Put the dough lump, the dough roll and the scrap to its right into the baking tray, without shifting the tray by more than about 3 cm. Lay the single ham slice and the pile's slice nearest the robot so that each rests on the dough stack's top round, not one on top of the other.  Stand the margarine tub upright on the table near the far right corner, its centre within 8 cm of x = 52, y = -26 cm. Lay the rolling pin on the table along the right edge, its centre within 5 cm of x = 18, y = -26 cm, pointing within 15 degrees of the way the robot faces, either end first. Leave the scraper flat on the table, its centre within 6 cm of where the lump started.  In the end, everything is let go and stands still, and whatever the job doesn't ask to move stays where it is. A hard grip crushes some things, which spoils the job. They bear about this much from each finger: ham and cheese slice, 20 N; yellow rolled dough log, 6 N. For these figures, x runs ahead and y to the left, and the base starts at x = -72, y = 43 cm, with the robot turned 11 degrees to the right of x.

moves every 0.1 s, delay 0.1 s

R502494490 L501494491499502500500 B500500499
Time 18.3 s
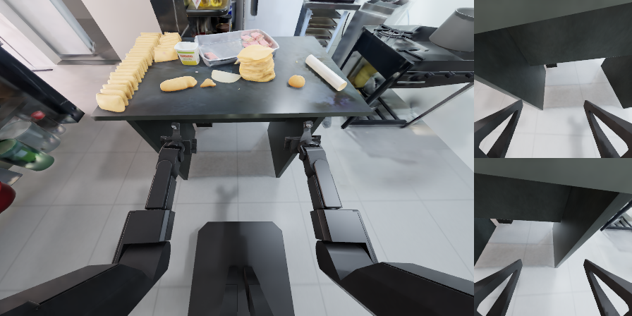C560 R573627350510551585599488496099e576607231 L435629351492552585599516500099e429607233

R504490480499500500500 L500489481498503501500
R511480461498500500500 L502476466497509500500
R520474450496501500500 L501470454494515500500
R532465447495501499473 L494462456494519503491
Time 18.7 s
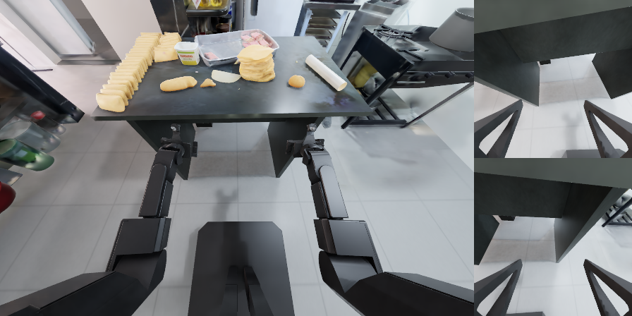C560 R574625339508556582599491496099e578607223 L439626343502558581599511489099e426606228

R537461449494501500473 L498461464493522503491
R542460451494501499486 L499463471492523505495
R542463451493501499500 L499468472491524506500
R542465451492501499500 L500470473491524507500
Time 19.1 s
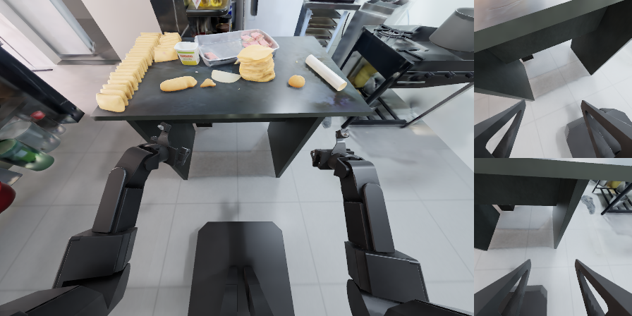C560 R587613318506567574600494497071e588602207 L441614327527569567590507456090e408598222

R542465451492501499500 L499470476492524509500
R542466451491500499500 L503467479494525509500
R542467451491500498500 L503469479494525509500
R543467451491501497500 L503471477493526510500e454446526
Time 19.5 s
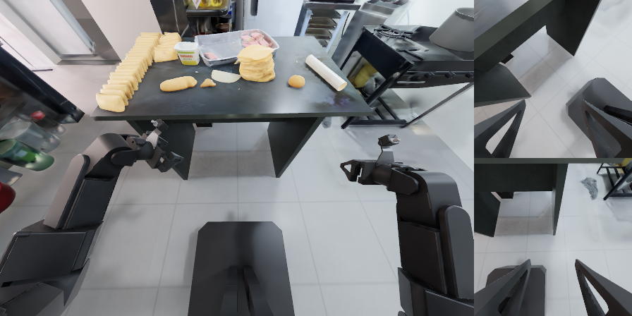C560 R601602297503578563600499497071e602590192 L442603316541580543568504427090e391585227

R542468451490501498500e541440458 L502472477494526512500e455439530
R542469451490500499500e539431457 L499472475495526515500
R543470450488499497500 L504473475495526512500
R542471453489501498500 L507474475496527511500e481452530
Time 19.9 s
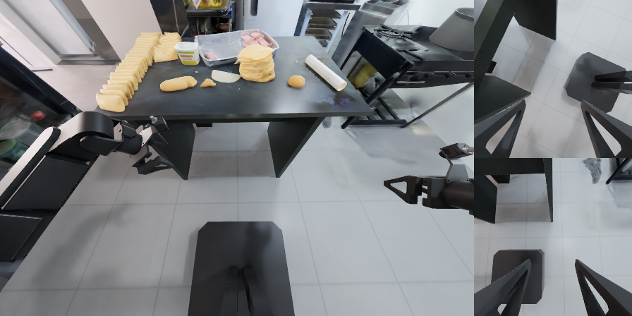C560 R616590276500586550600501498071e615569176 L444593305541589518536502407090e377565238

R541474456490502499500e509444468 L503474476497526513500e482445532
R536481467492502499500e511444476 L499476478498522514500
R527488475492501498500 L502481481500518510500
R514493490 L501490487500511505500
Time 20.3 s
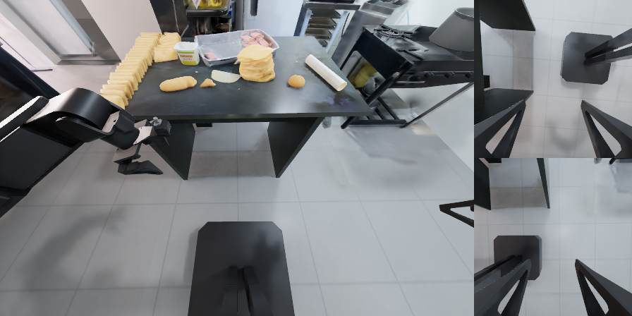C560 R628582260499592538600501498071e617550164 L447584297530595501503500400090e372549250

R508497498e503489498 L497496494500504503500e496483503
R504500499e503490499 L497499497e497490500
R503500499 L495498499
R503499502 L496498499
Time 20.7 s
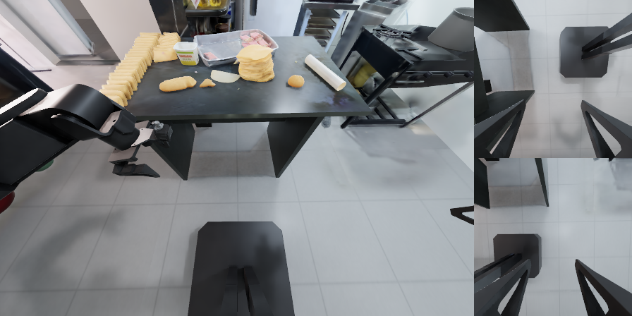C560 R630581258500593537600501498071e618547162 L447582295527596499497500400090e371544253

R503499502 L497498499
R503499501 L498498499
L499499499
hold
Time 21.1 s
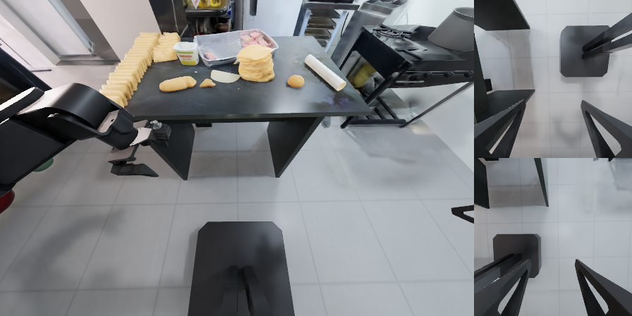C560 R630581258500593537600501498071e618546163 L447582295527596499497500400090e371543252

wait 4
B505499502
B510498503
B515497504
B518496505
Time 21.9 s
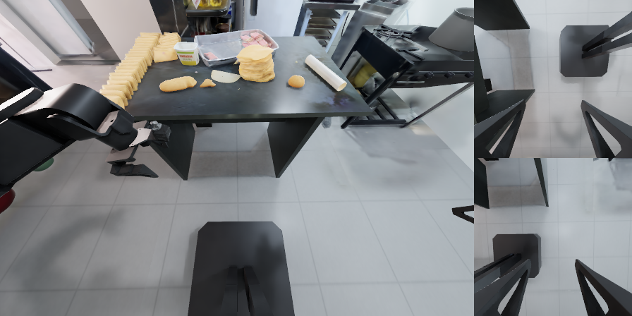C560 R631581259500593537600501498071e618546164 L446582295526596499497500400090e371543253

B520495505
B520495506
B520495506
B520495505
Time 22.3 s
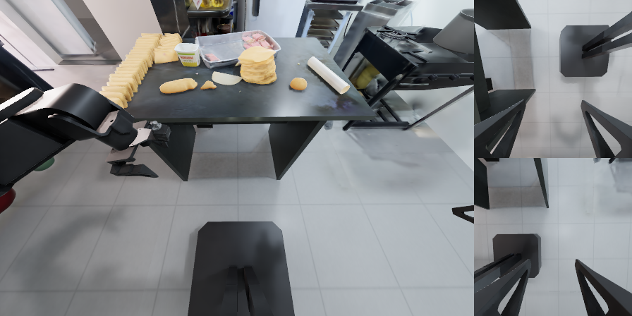C560 R631580261499593537600501500071e621545165 L446581293526596500499500400090e371542249

B520495505
B520495505
B520495506
B520495506
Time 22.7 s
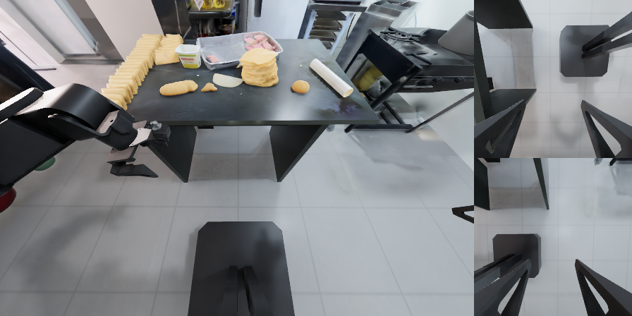C560 R634581257499593537600501499071e624546162 L450582290526596500498500400090e375543247

B520495506
B520495505
B519495505
B519494505
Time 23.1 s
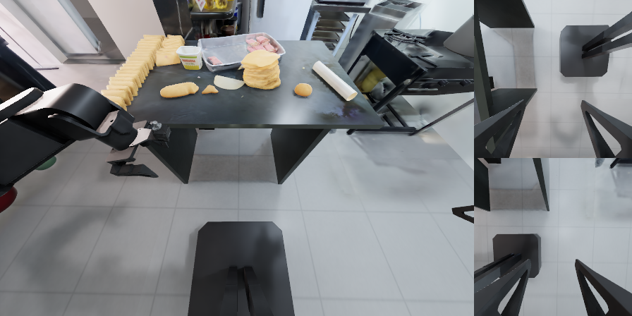C560 R632580264500593537600501499071e621546168 L448582298526596500498500400090e372542255

B519494505
B520494506
B520495506
B520495506
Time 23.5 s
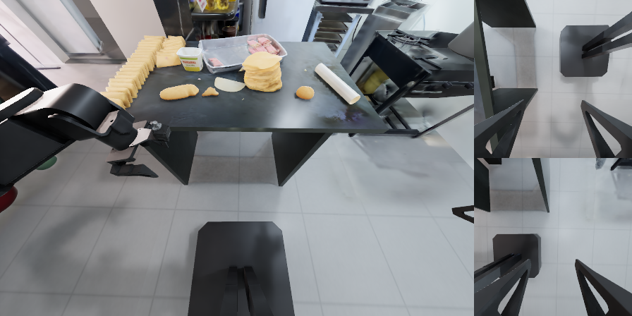C560 R629576265499593537600501500071e619541169 L444577297526596500499500400090e370537253

B520495505
B520495505
B520495505
B520495505
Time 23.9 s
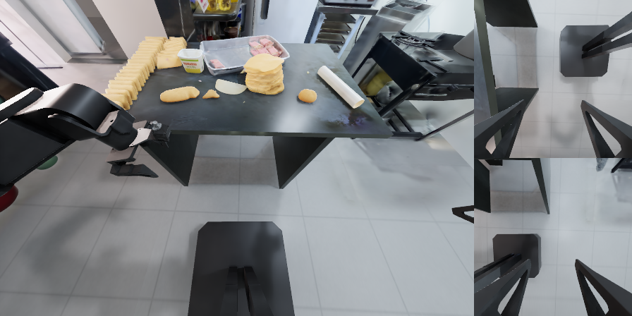C560 R633581263499593537600501500071e623546167 L448583295526596500499500400090e373543251

B520495506
B520495506
B520494506
B520494506
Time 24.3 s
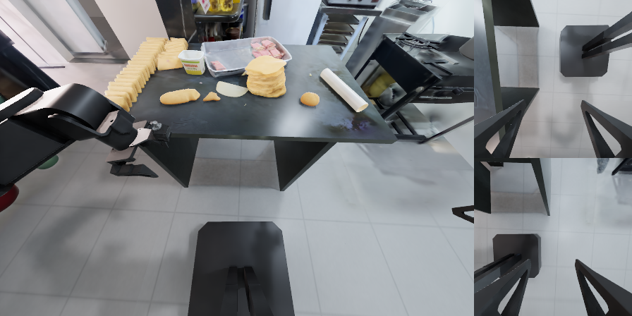C560 R635581264499593537600501500071e625547169 L450583295526596500500500400090e375543251

B519494505
B519495505
B519495505
B520495505
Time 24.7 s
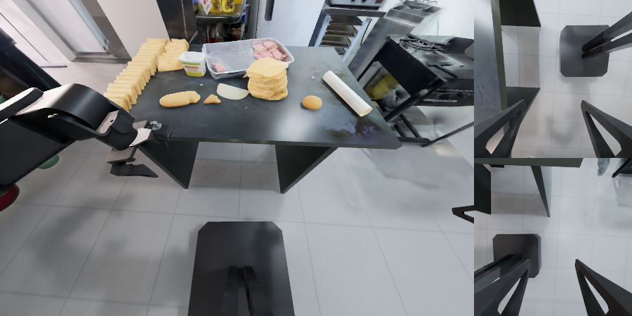C560 R633580264499593537600501500071e622545169 L448581296526596500499500400090e373542252

B520495505
B520495506
B520495506
B520495506
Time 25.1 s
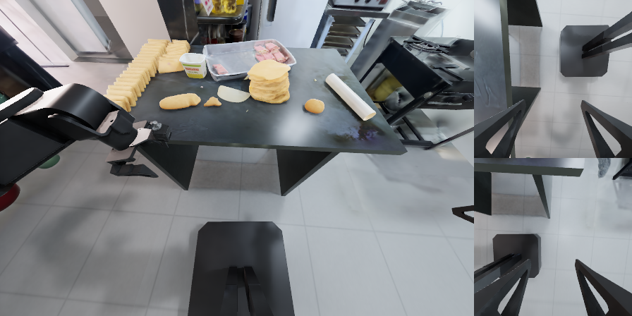C560 R632581263499593537600501500071e622546168 L448582296526596500499500400090e373542252

B520495505
B520494505
B520494505
B519494505
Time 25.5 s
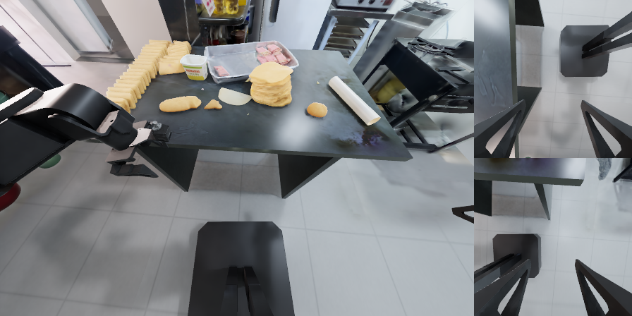C560 R633581261499593537600501500071e622546165 L448582294526596500499500400090e373542250

B519495506
B519495506
B520495506
B520495506
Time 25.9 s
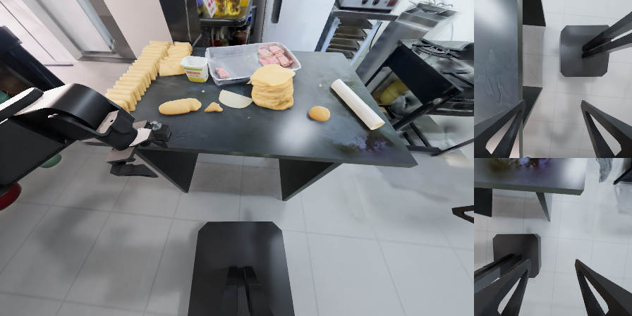C560 R633582261499593537600501500071e622547166 L448583293526596500499500400090e373544250

B520495505
B520495505
B520495505
B520494505
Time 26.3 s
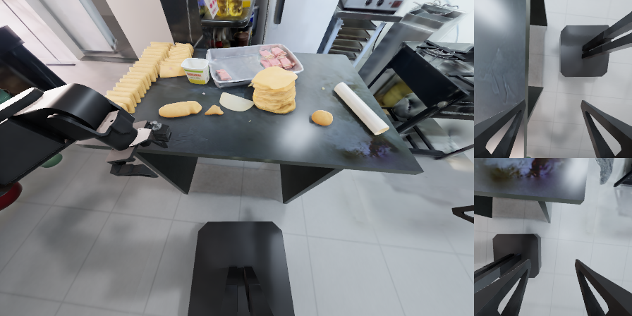C559 R630584259500593537600501499071e619549164 L446585294526596500498500400090e371545250

B520494506
B519494506
B519495506
B519495505
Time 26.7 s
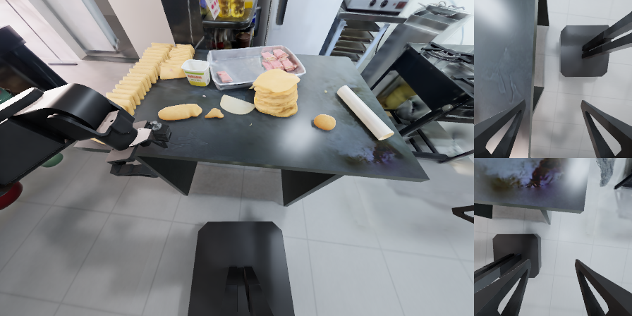C560 R632579262499593537600501500071e622544166 L447580293526596500499500400090e372540249

B520495505
B520495505
B520494505
B520494506
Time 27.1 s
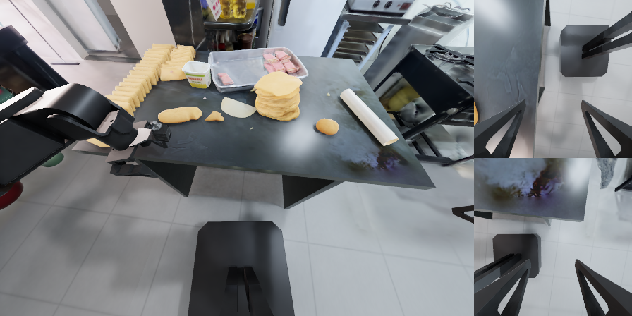C560 R632581265499593537600501500071e622547169 L447583296526596500499500400090e372543252

B520494506
B520495506
B520495505
B519495505
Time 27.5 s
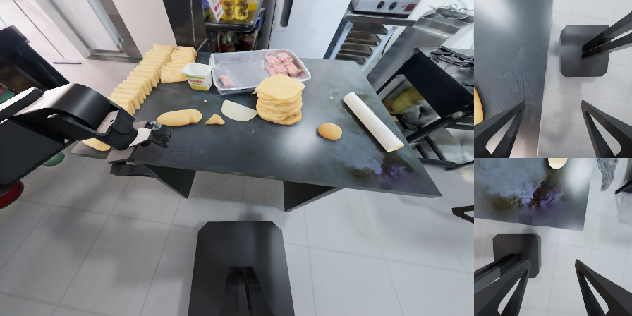C560 R634581260499593537600501500071e625547164 L450583291526596500499500400090e375543247

B519495505
B519495505
B519495505
B520495506
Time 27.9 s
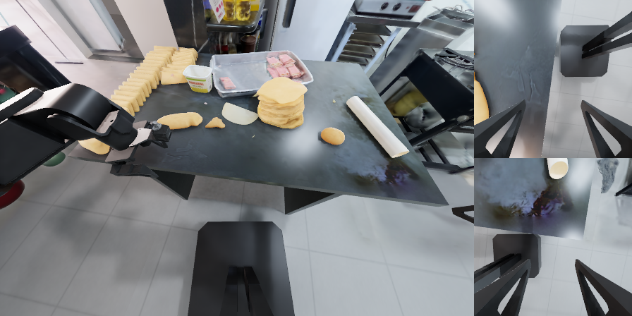C561 R628585260499593537600501499071e618551164 L444587293526596500498500400090e369547249

B520494506
B520494506
B520494505
B519495505
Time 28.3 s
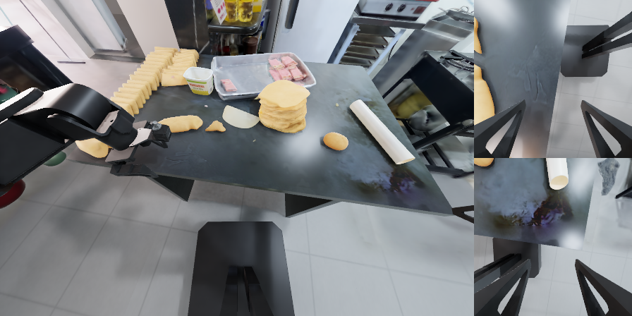C560 R632581258499593537600501500071e622546162 L448582290526596500499500400090e373543246

B519495505
B519495505
B519495506
B520495506
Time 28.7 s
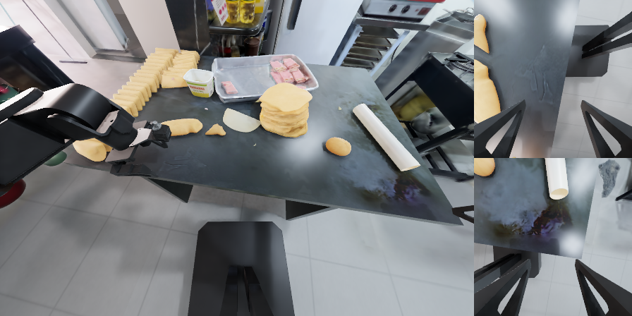C560 R635581263499593537600501500071e624546167 L450582295526596500499500400090e375542251

B520494506
B520494505
B520494505
B520495505
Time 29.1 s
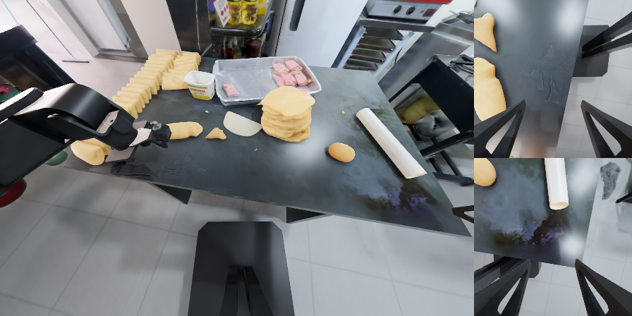C560 R631580262499593537600501499071e620545166 L447581295526596500498500400090e371542252

B520495506
B519495506
B519495506
B519495505
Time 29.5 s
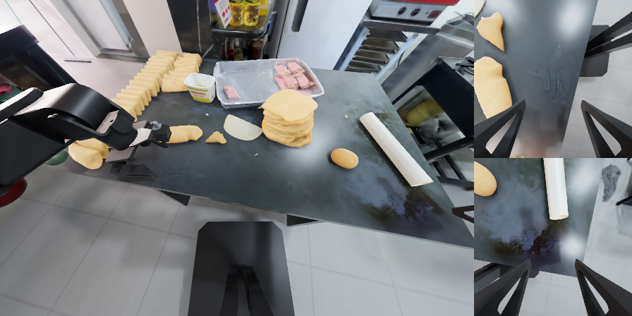C560 R633581263499593537600501500071e623546167 L448582294526596500499500400090e374542250

B519495505
B520495505
B520495505
B520495506
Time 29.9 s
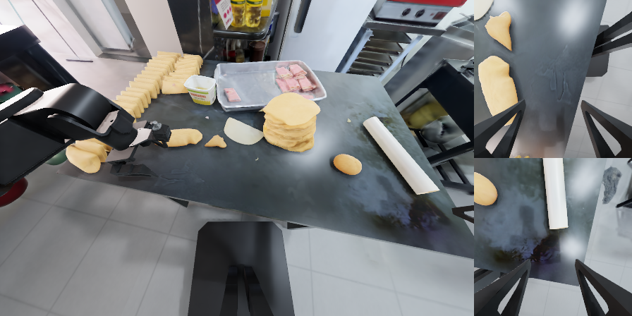C560 R630582259499593537600501500071e620547164 L446584292526596500499500400090e371544248

B520495506
B520495506
B520495505
B520495505
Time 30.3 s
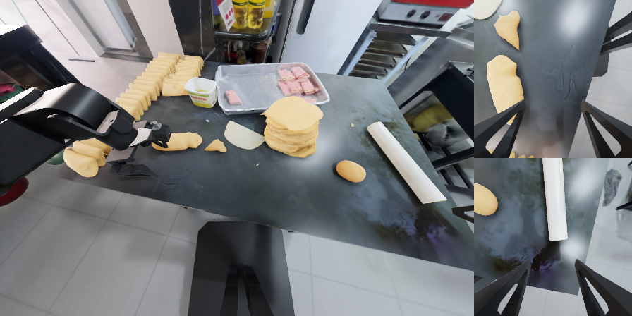C560 R632580263499593537600501500071e622545167 L447581295526596500499500400090e372542251

B520495505
B519495505
B519495506
B519496506
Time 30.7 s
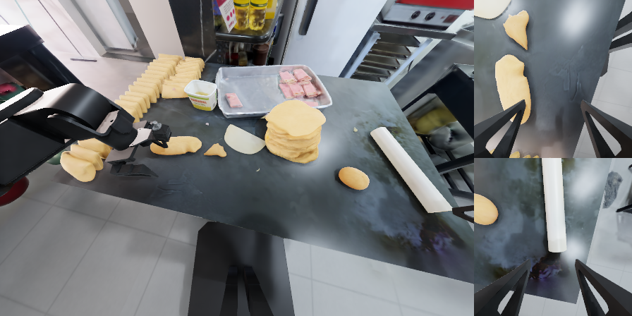C560 R632580263499593537600501499071e622546168 L448582296526596500499500400090e373542253

B520496506
B520496505
B520496505
B520496505
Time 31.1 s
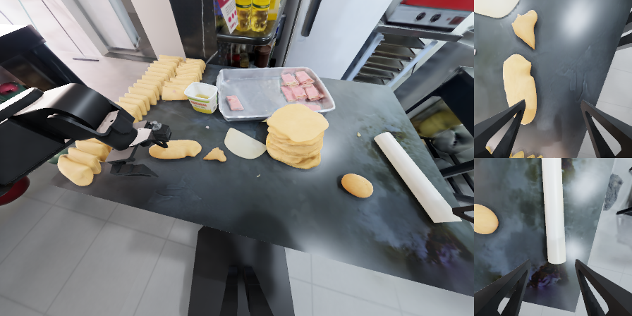C560 R631582260499593537600501500071e621547165 L447583293526596500499500400090e372544249

B520496505
B520497506
B520497506
B520497506
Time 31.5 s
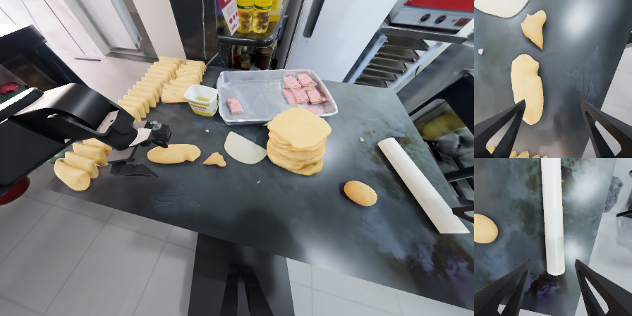C560 R634581262499593537600501499071e623546166 L449582295526596500498500400090e374542252

B520497505
B520496505
B520496505
B520496506
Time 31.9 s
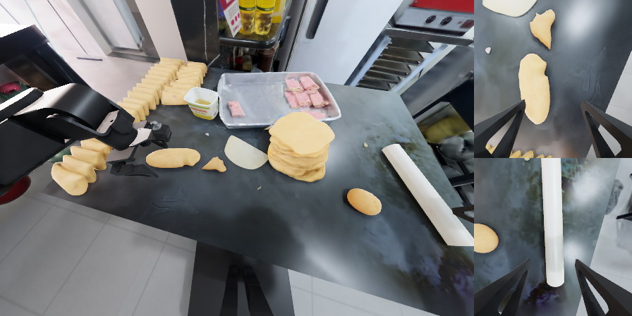C560 R632580268499593537600501500071e622546172 L447582301526596500499500400090e372542257

B520497506
B520497506
B520497505
B520497505
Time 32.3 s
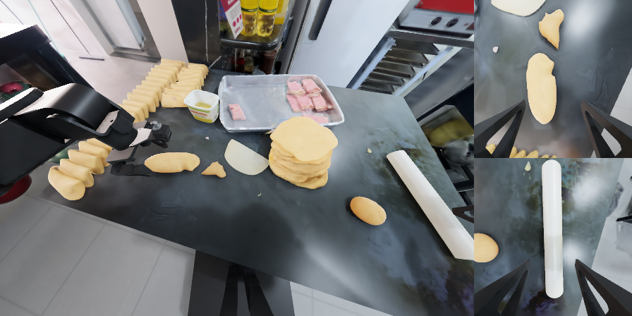C560 R631574264500593537600501499071e619540169 L446576298526596500498500400090e371536255

B520497505
B520497505
B516498504
B511499503
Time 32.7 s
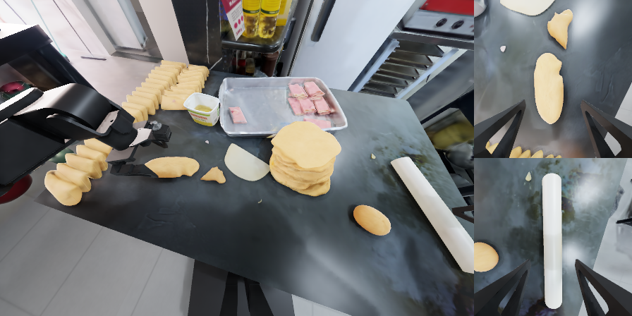C560 R635581264499593537600501500071e625547168 L450583296526596500499500400090e375543252

B506499501
hold
hold
hold
